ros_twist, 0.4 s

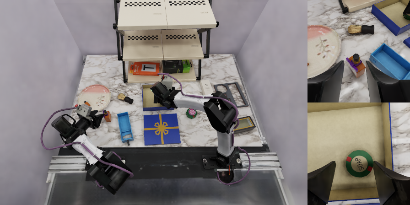R 369 -11 44, 72 0 -69, -3 -100 -3, 65. L 228 337 132, 87 -47 -17, -47 -88 2, 37. Camera -179 54 929, 51 -1 -86, -1 -100 0

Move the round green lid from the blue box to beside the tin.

right_twist: {linear: {x: 0.001, y: 0.000, z: 0.001}, angular: {x: -0.01, y: 0.00, z: 0.01}}
right_gripper: {position: 0.066}
left_twist: {linear: {x: 0.000, y: 0.000, z: 0.000}, angular: {x: 0.00, y: 0.00, z: 0.00}}
left_gripper: {position: 0.037}
